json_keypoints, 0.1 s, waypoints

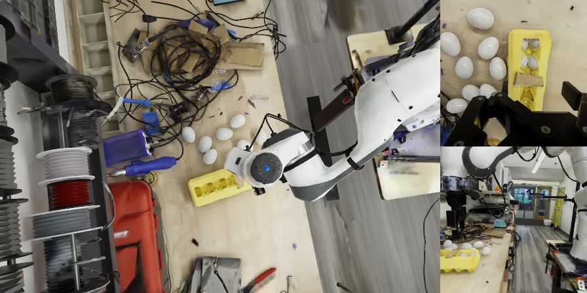R 637 150 174, 1 -5 -100, -17 98 -5, 78. Camera 749 219 1263, -3 -15 -99, -99 17 0
{"arm": {"points": [635.5, 156.4, 293.9, 644.9, 101.8, 176.7, 628.5, 198.2, 171.4]}}

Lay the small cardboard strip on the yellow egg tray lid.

{"arm": {"points": [629.0, 153.6, 299.1, 638.8, 100.8, 181.2, 622.1, 197.1, 177.2]}}
